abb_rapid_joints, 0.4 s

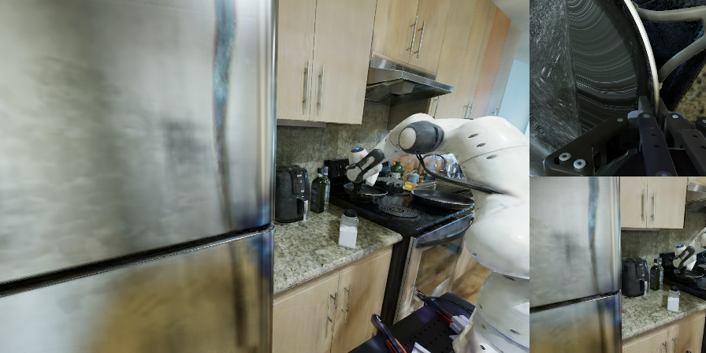R joints -21 35 -4 -90 -24 144 -32, 693 -366 130, 18 -42 -89, -36 82 -46, 7. Camera -58 617 484, 91 -37 -21, -38 -93 0
MoveAbsJ [-21.1,35.1,-4.2,-90.0,-24.3,143.6,-32.0], vmax, fine, tool0;
g_MoveTo 7.3;

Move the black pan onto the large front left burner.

MoveAbsJ [-15.4,33.9,-10.3,-90.8,-24.8,136.1,-13.3], vmax, fine, tool0;
g_MoveTo 0.0;
